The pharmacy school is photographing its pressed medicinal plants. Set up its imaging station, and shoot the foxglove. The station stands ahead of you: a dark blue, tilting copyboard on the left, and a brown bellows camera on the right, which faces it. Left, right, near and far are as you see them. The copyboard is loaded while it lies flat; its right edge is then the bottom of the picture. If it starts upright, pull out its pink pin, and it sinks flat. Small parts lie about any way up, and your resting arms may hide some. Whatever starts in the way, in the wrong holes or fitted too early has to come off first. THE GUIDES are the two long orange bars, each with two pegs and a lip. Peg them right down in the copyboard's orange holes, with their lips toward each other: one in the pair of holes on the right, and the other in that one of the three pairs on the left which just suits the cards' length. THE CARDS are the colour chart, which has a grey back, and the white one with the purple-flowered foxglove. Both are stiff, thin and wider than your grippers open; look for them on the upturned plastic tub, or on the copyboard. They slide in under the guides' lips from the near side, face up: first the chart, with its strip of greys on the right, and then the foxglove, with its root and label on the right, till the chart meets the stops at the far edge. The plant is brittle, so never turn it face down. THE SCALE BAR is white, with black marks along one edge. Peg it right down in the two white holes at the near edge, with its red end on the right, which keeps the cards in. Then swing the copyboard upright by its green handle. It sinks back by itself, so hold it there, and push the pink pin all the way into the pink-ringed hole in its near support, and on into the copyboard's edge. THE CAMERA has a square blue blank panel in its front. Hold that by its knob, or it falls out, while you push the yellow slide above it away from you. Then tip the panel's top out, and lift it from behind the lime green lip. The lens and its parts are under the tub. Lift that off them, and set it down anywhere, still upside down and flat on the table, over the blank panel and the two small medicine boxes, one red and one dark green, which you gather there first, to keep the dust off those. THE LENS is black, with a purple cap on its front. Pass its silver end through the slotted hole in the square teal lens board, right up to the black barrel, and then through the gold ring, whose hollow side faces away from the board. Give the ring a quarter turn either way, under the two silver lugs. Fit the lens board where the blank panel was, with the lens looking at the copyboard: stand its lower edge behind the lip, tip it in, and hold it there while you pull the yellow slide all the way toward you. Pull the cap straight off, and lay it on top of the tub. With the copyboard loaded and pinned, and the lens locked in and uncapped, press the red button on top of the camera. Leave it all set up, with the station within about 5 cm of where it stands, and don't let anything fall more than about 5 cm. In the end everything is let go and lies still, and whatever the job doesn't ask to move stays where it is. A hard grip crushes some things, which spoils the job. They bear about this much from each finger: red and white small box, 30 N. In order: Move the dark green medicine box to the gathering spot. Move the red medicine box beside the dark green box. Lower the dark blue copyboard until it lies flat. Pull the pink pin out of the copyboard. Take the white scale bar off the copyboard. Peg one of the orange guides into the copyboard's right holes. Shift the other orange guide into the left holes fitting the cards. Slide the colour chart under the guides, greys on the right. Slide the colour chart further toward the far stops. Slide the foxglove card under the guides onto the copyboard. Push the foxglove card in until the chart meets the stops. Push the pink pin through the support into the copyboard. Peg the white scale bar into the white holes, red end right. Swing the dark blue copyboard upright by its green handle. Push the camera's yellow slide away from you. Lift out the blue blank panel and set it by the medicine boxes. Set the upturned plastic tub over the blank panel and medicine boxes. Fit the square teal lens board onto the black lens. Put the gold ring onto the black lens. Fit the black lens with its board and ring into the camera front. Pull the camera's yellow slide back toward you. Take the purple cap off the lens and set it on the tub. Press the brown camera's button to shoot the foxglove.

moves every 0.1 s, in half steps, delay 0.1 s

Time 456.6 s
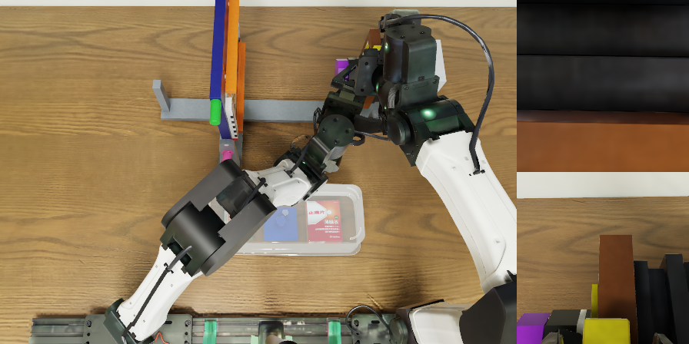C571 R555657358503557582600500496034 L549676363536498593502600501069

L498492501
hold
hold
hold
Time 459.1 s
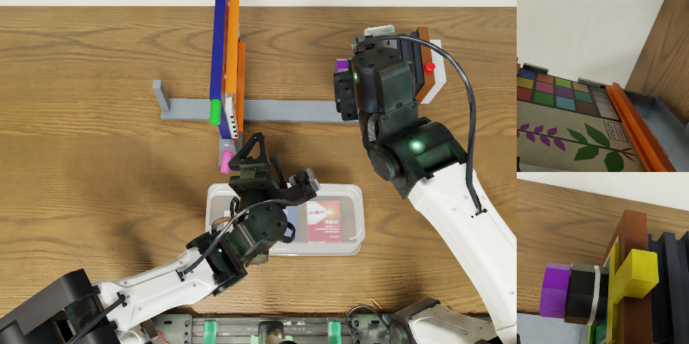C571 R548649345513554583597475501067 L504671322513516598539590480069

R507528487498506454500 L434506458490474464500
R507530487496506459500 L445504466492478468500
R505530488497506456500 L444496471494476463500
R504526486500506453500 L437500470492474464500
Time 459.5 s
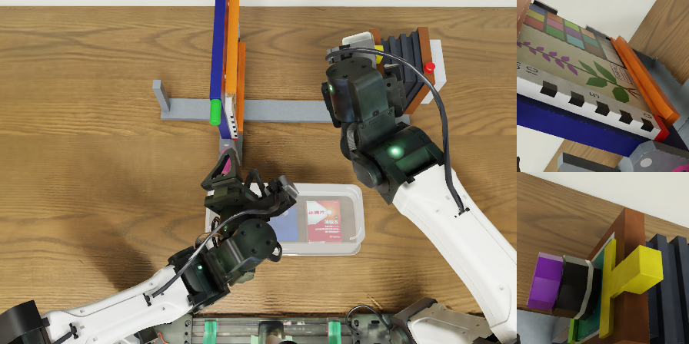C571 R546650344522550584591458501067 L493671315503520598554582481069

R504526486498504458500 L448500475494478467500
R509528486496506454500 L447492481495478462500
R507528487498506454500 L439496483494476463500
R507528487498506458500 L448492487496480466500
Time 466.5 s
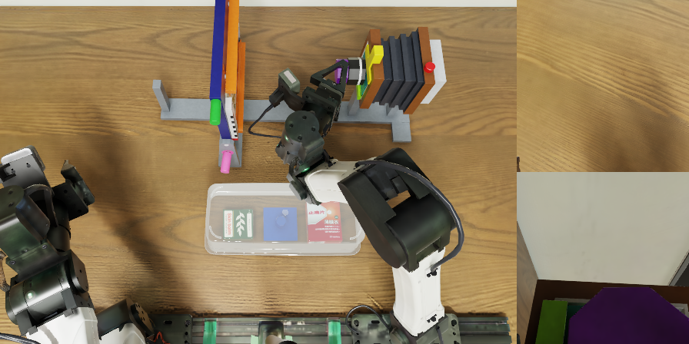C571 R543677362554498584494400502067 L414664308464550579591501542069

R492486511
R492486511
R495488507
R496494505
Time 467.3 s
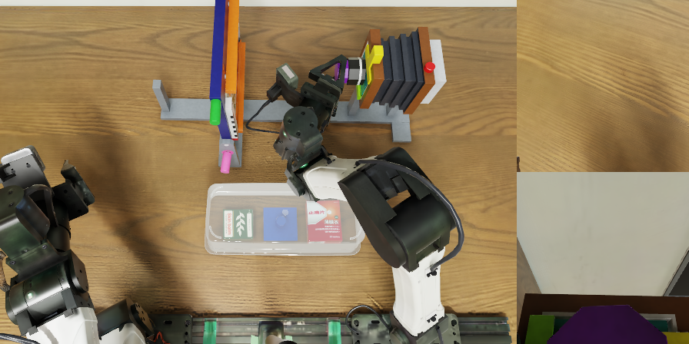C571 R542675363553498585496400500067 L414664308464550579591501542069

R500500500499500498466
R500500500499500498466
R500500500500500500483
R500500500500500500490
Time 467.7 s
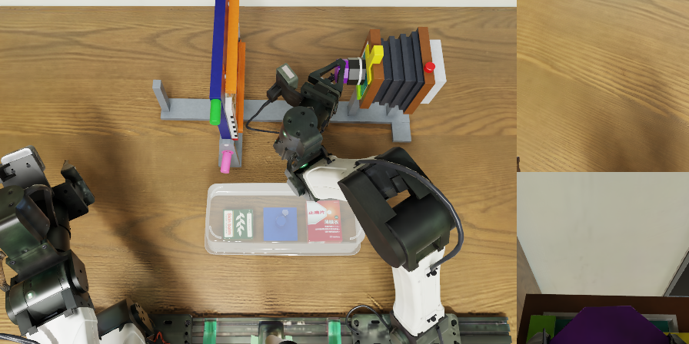C571 R542675363553498585496400500043 L414664308464550579591501542069

R500500500500500500490
R500500500500500500491
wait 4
R488500499
R477500499
R470500498
R468500499
R461500498
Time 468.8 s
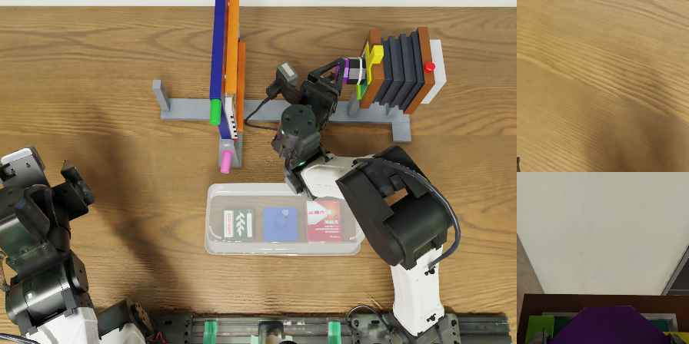C571 R542675363556498583497400499043 L414664308464550579591501542070

R456500498498492496490
R453500498498490496490
R463500499498494496490
R472498499
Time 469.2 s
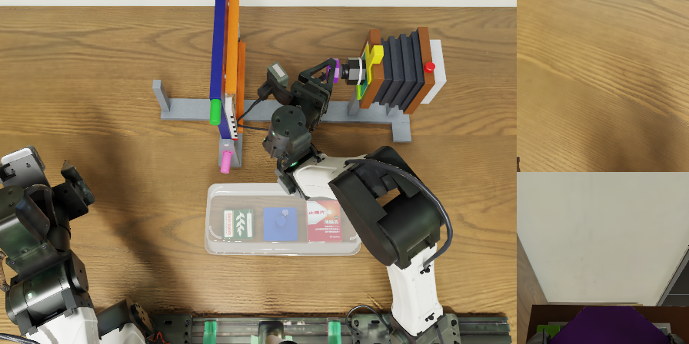C571 R537675364554498584497400499043 L414664308464550579591501542070

R473498496
R479500495
R484500495
R490500494
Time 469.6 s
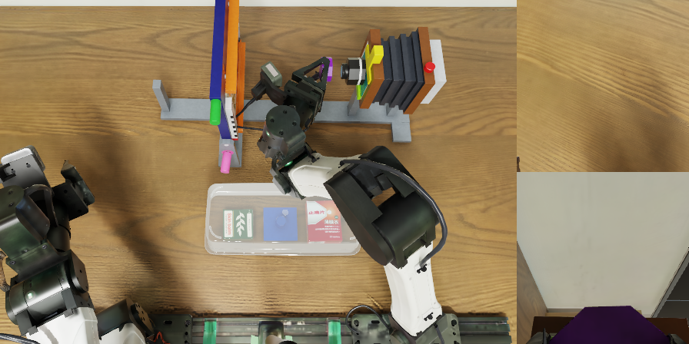C571 R534675364553497585497400499043 L414664308464550579591501542070

R490498494
R490498494
R490498494
R493500495
R498500496
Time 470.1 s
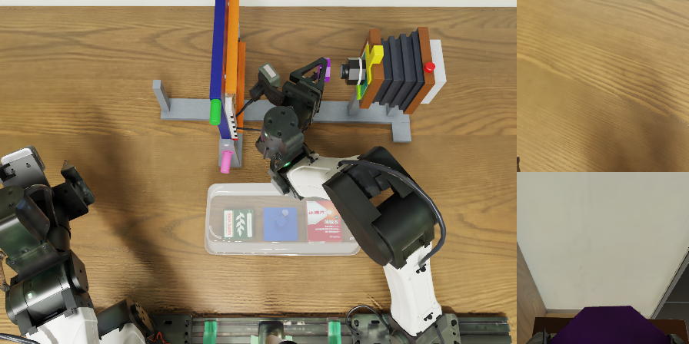C571 R533675364553497585496400499043 L414664308464550579591501542070

hold
hold
hold
hold
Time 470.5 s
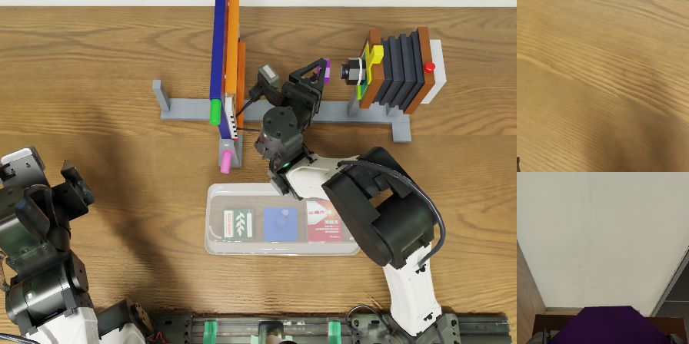C571 R533675364553497585496400500043 L414664308464550579591501542070

R503500496
R506500490498500501490
R508488464496494509490
R509476436492490520490
R510446417500486534490
R505434441514490540490
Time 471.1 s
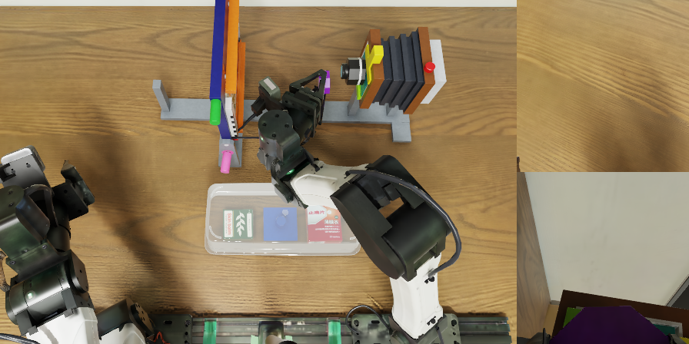C571 R534678358551506586491401512043 L414664308464550579591501542070

R502448440515490544490
R499478430501486540490
R499482430498486539490
R496464429504486550490
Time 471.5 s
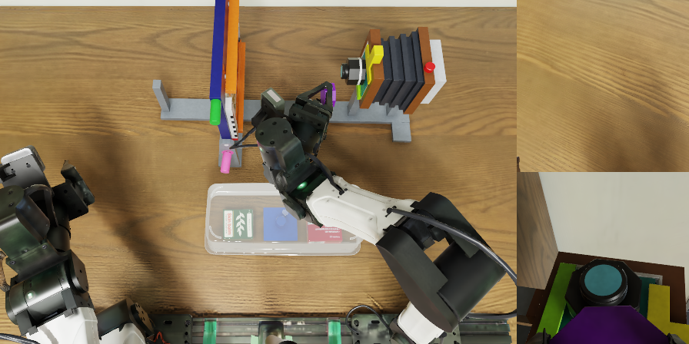C571 R534671347545515588503401516043 L414664308464550579591501542070

R498468424500486552490
R497478431500486547490
R496486432497486549490
R495502428489484547490
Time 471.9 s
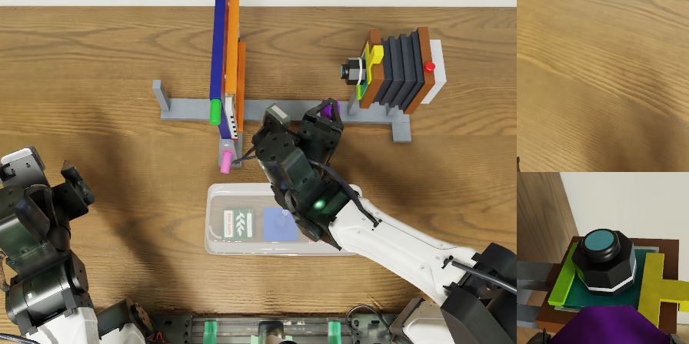C571 R533666336535526590518404521043 L414664308464550579591501542070

R495506423486482550490
R494500426487482557490
R497504431485482558490
R498510437482480555490
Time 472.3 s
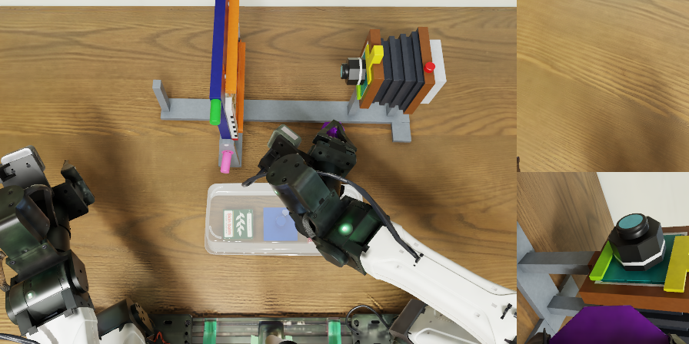C571 R533665324521540589533411532043 L414664308464550579591501542070

R498520442478478552490
R496526446477478551490
R495532448476478549490
R498536454474478548490
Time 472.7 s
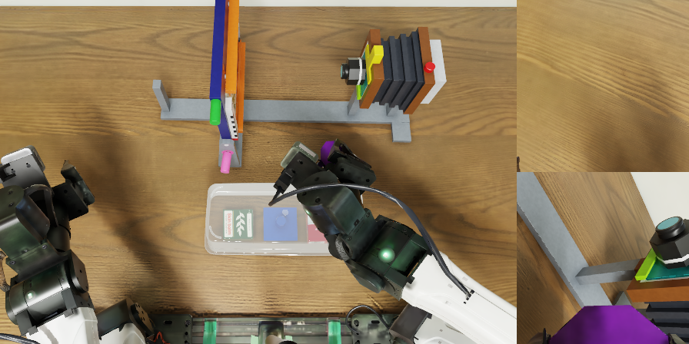C571 R533664315499551586549425544043 L414664308464550579591501542070

R500538457473476546490
R498540458473474546490
R494542458473472546490
R491544457472470545490
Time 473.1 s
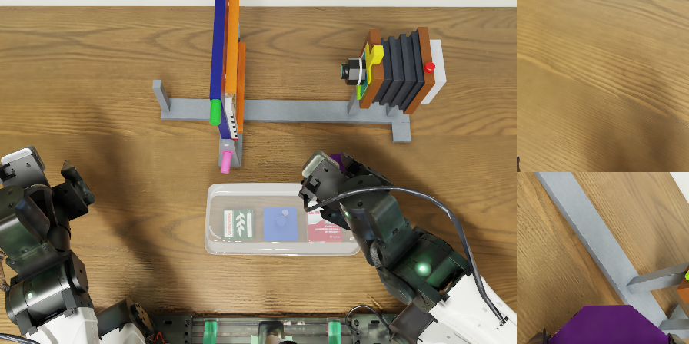C571 R535667311480557580559442556043 L414664308464550579591501542070

R486544457472470545490
R485544456472468545490
R484542454473466546490
R482538453474464545490
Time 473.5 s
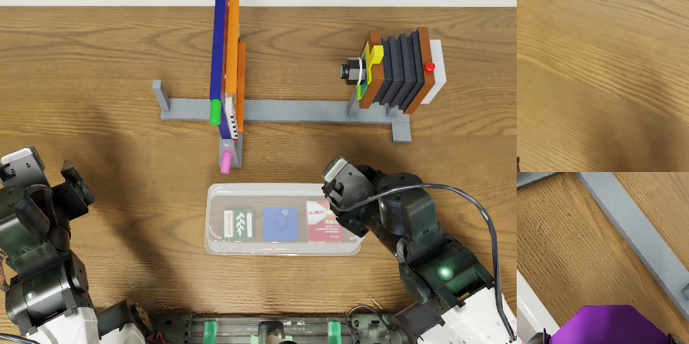C571 R537672307461560570564463567043 L414664308464550579591501542070

R478534450475462547490
R478530450477462546490
R478538450481464544490
R477544453484466542490
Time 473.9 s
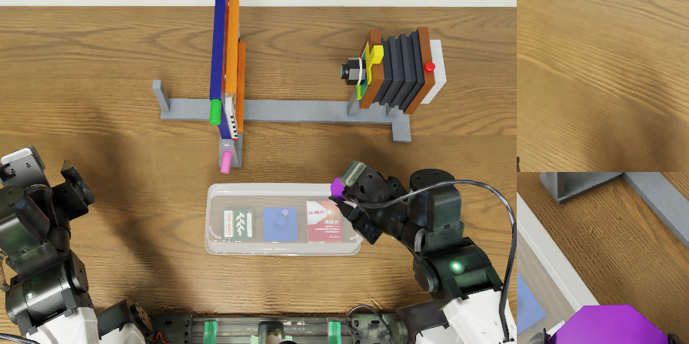C571 R538677304442558558562485577043 L414664308464550579591501542070

R479534461488472533490
R481532469492478523490
R484528479499484514490
R490534481498490510490
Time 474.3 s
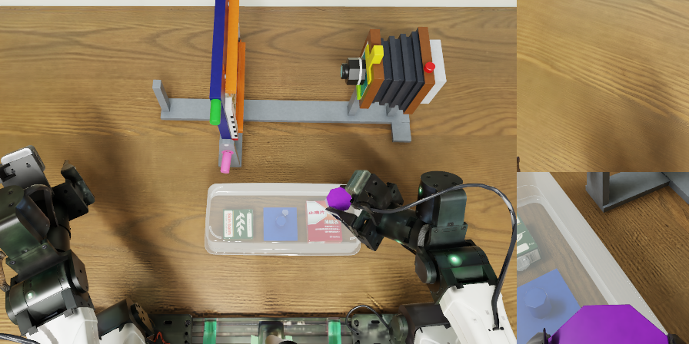C571 R536682300429552548555497584043 L414664308464550579591501542070

R495536482497494506490
R499526485497496506490
R498524488498496505490
R498524488498498505490
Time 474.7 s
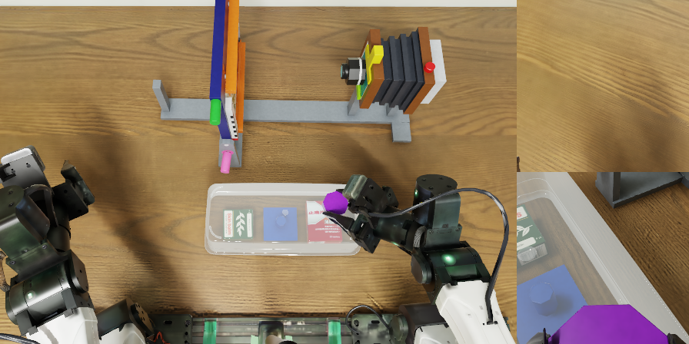C571 R536686300428551547553497585043 L414664308464550579591501542070

R500524487497498506490
R499526485496498505490
R498526488497498504490
R500524487498498505490
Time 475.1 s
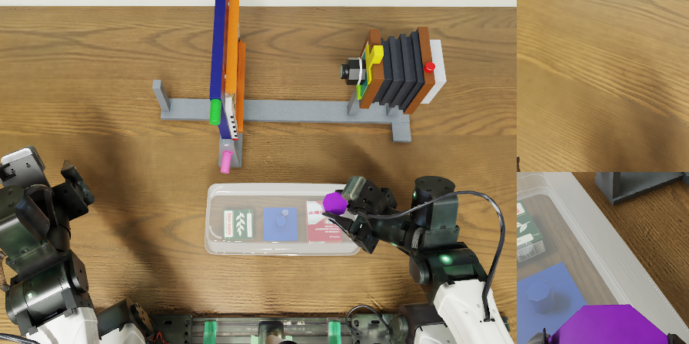C571 R536688300428551547553497585043 L414664308464550579591501542070

R500520487496498505490
R499516485496498505490
R498512488496498505490
R498510488497498506490
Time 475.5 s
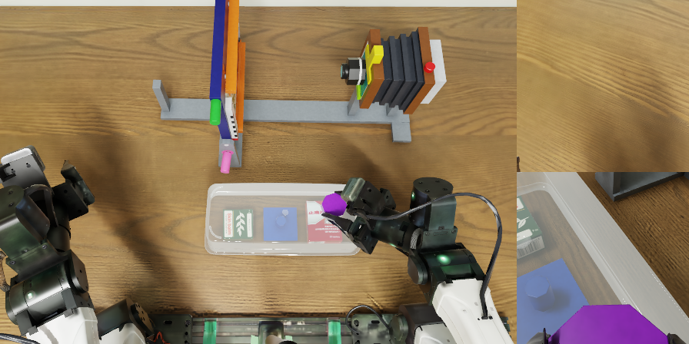C571 R536689300428551547553497585043 L414664308464550579591501542070

R498510488498498505490
R499508489
R499504494
R500504496
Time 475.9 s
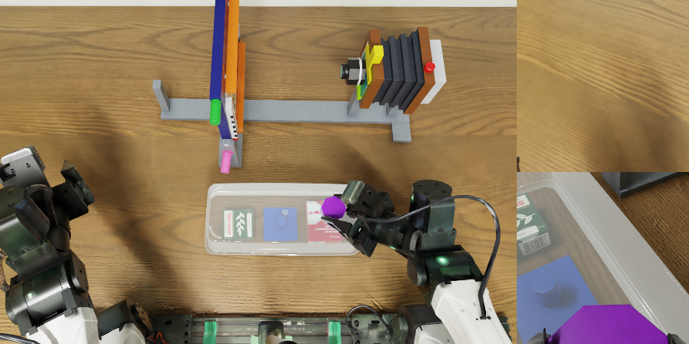C571 R535690299426550545552499585043 L414664308464550579591501542070

R501504497
R501504497
R501504497
R501504497
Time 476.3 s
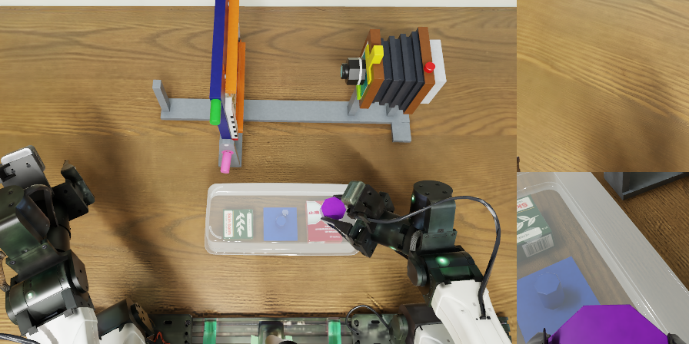C571 R535690298426549545552499586043 L414664308464550579591501542070

hold
hold
hold
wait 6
R500502500497500499530
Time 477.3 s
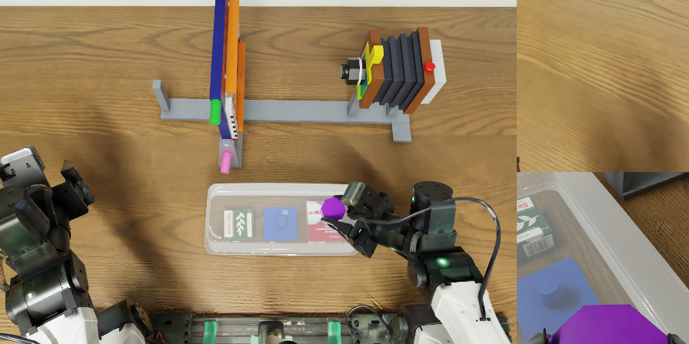C571 R535690298426549545551499586043 L414664308464550579591501542070

R501502502497500499530
R500496504502500499518
R500490504
R500490504
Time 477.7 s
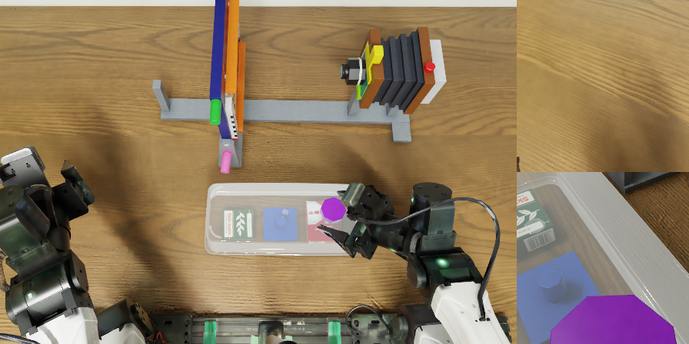C571 R535692298426550545552500585071 L414664308464550579591501542070

R500492504
R500492504
R500492504
R500492504
R500492504
R500492504
R500492504
R500492504
R498492505
R499492503
R498496501
hold
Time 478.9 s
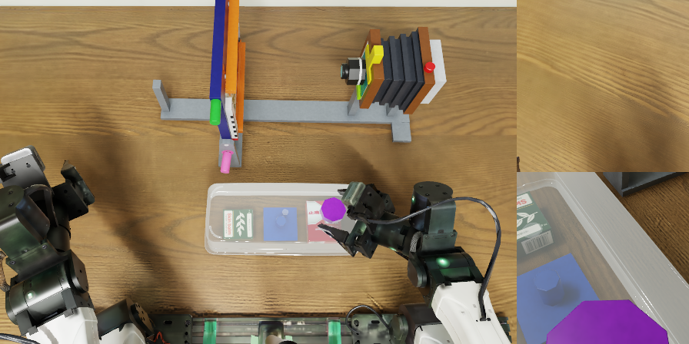C571 R536691298426550545552499585071 L414664308464550579591501542070

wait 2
R498484505504500500500
R498470513510500502500
R503434510510500502500
R507408501507500501500
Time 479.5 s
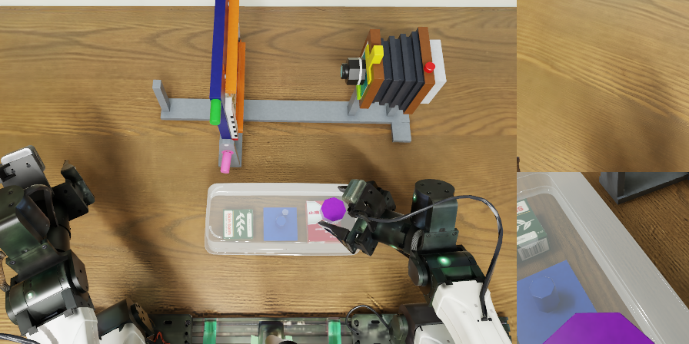C571 R536688299426549546552498585071 L414664308464550579591501542070

R520398508504506498500
R527406517498512496500
R541430535488524495500
R550442551482534492500
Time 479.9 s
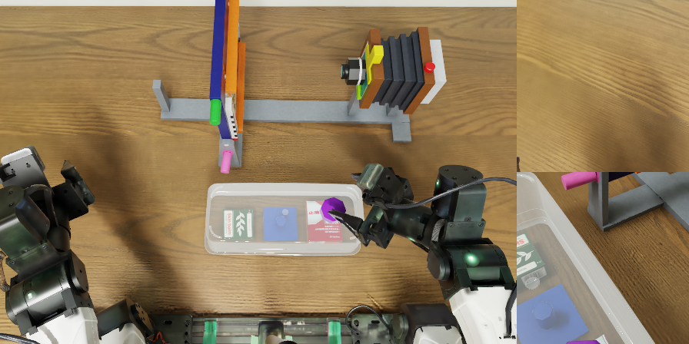C571 R539671301429550549556498583071 L414664308464550579591501542070

R558462558475542491500
R562472557471548488500
R567468557471550488500
R570460563474552489500
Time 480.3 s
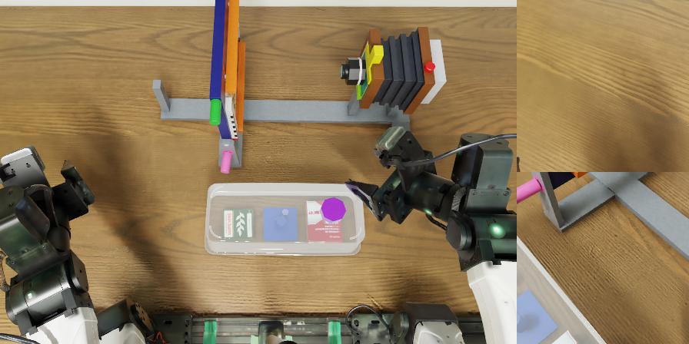C571 R546663310440559554570505572071 L414664308464550579591501542070

R570450567478552489460
R569452565477552487460
R568452564477552487460
R570452563477554487467
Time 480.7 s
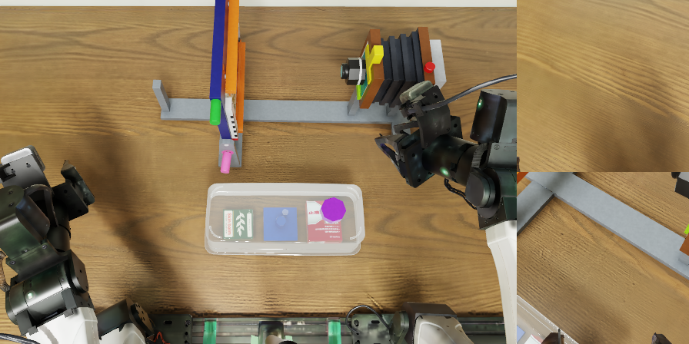C571 R555653320457569559584507554027 L414664308464550579591501542070

R570450563477554487478
R572450563477554487500
R572450563479554486500
R572450563481554485500
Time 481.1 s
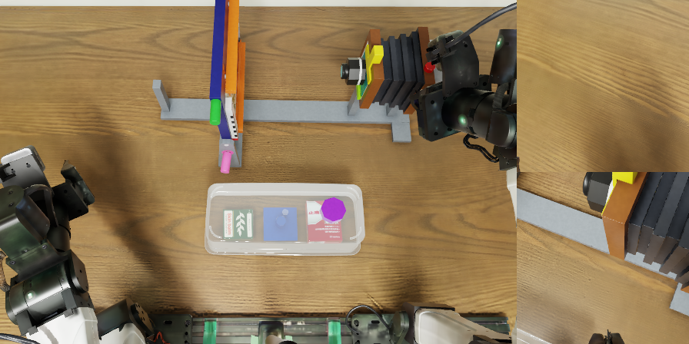C571 R564643331475578558595507532000 L414664308464550579591501542070

R574450562481556485500
R576450566481556485500
R558480553487542489500
R539508538495530491500
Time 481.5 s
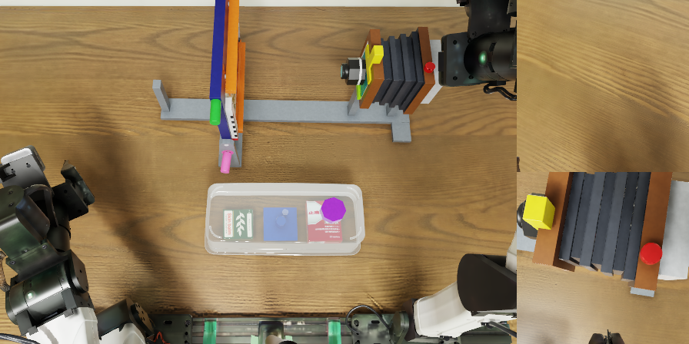C571 R573633341492585552600503509000 L414664308464550579591501542070

R525524514494518494500
R519520510497514495500
R515528510494510497500
R514534509492508498500
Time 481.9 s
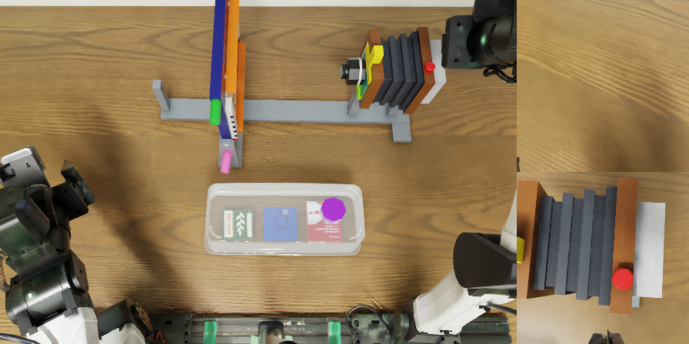C571 R575633345498584554600501502000 L414664308464550579591501542070

R512538510492508498500
R511538508490508498500
R510534502490508498500
R510528502492506498500
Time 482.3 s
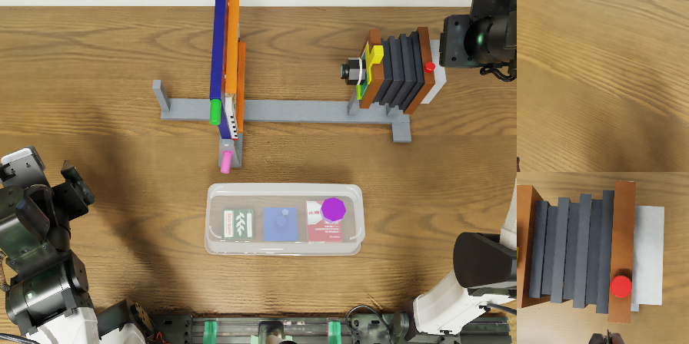C571 R576634347498584554600501501000 L414664308464550579591501542070

R509528500492506498500
R511526499492506498500
R511524499492506498500
R509516500494506497500
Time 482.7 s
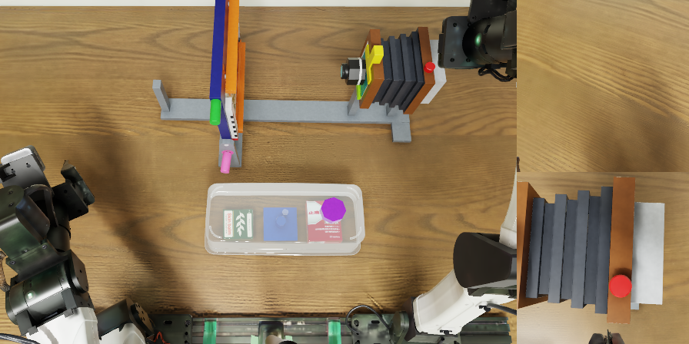C571 R576636347499585552600501500000 L414664308464550579591501542070

R506512499496504497500
R504512500
R502506499
hold
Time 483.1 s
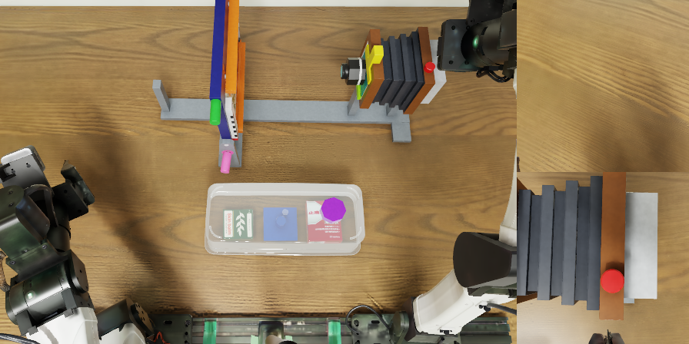C571 R577638346501586550600500498000 L414664308464550579591501542070

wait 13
R500514509
R501530515
R503552514
R506558506494502501500
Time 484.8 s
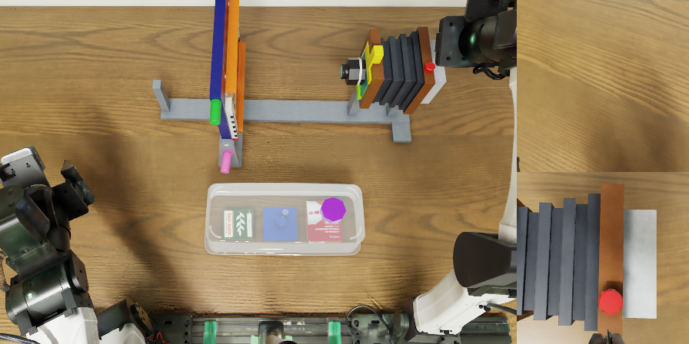C571 R577641350501585552600500498000 L414664308464550579591501542070

R505550504
R504546503
R503528496
R502524492
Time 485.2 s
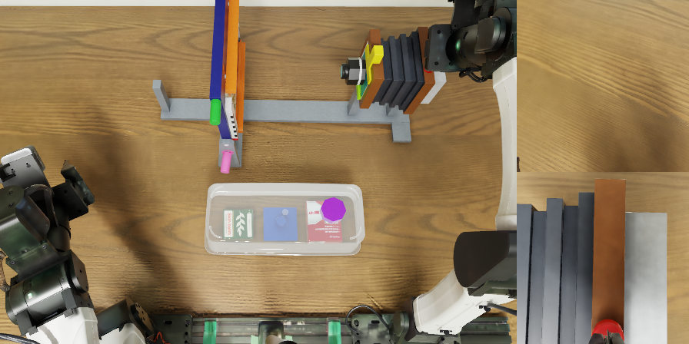C571 R578650354501586550600500497000 L414664308464550579591501542070

R502522492
R502520490
R500516487
R500512487
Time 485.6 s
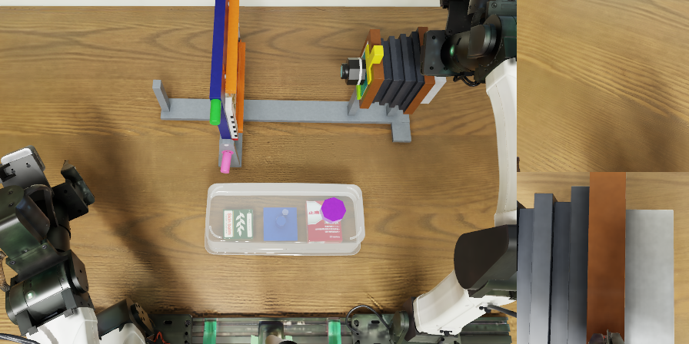C571 R578655355501586550600500497000 L414664308464550579591501542070

R500514487
R500512484
R500514484
R500520484
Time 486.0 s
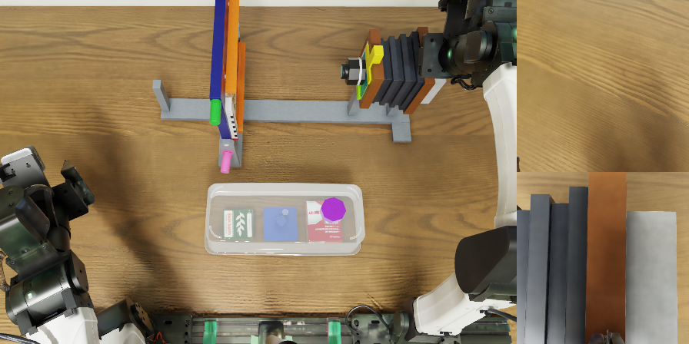C571 R578656355502585552600500497000 L414664308464550579591501542070

R500524484
R500526484
R500524484493500499500
R500524484493500499500
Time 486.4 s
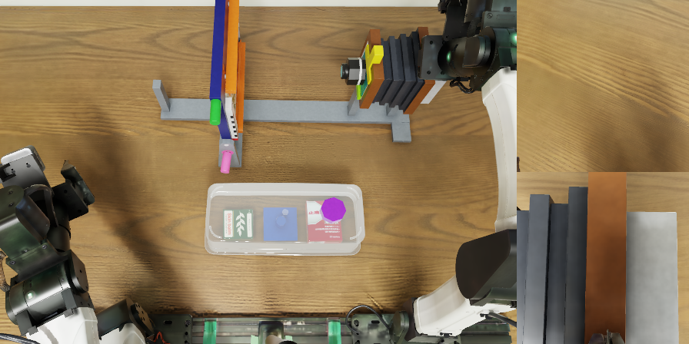C571 R578657355502585553600500497000 L414664308464550579591501542070

R500522484493500499500
R500522484493500499500
R500522484493500499500
R500522484493500499500
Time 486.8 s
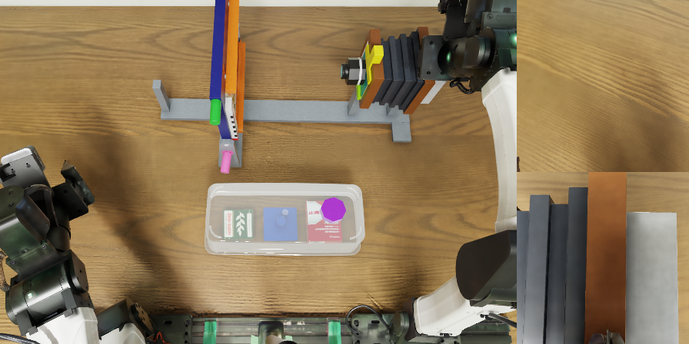C571 R578657355502584554600500497000 L414664308464550579591501542070

R500520484491500500500
R500516487493500499500
R500516491493500499500
R501514493
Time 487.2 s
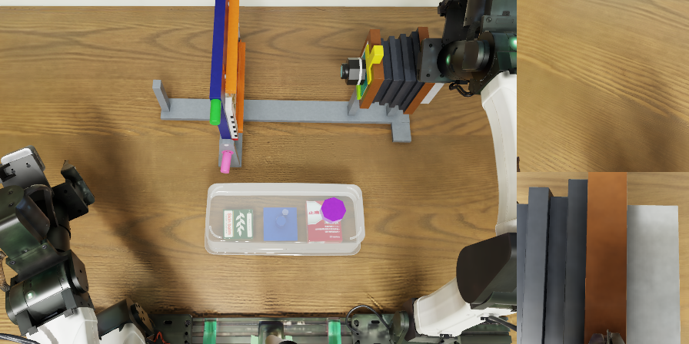C571 R578658354502585553600500497000 L414664308464550579591501542070

R500514496
R500514496
R500518496
R500524496
R501524497
R501524497494500501500
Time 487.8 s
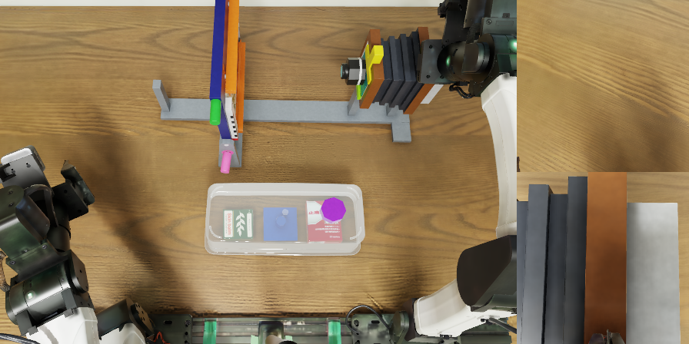C571 R578658354502584554600500497000 L414664308464550579591501542070

R501524497493500499500
R501524497493500499500
R501524497493500499500
R501524497491500500500
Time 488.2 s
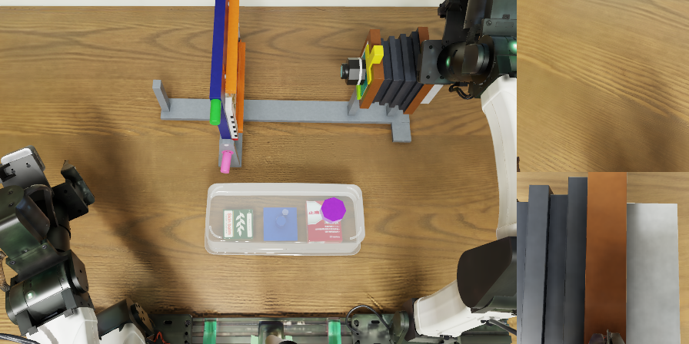C571 R578658354502584554600500497000 L414664308464550579591501542070

R501524497491502500500
R501524497491502500500
R502520504494500501500
R503518510
R500494509496500500500
R500470509
R496454497
R494444489
R489436474517498498540
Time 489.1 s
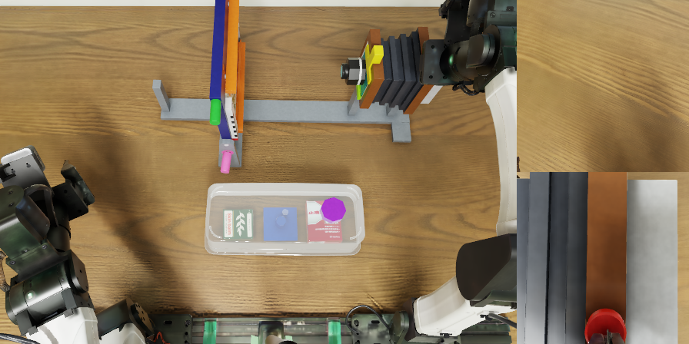C571 R578657350502588547600500497000 L414664308464550579591501542070

R481418465530498497540
R476408447535498497540
R473408437541498496521
R468426436542498498512
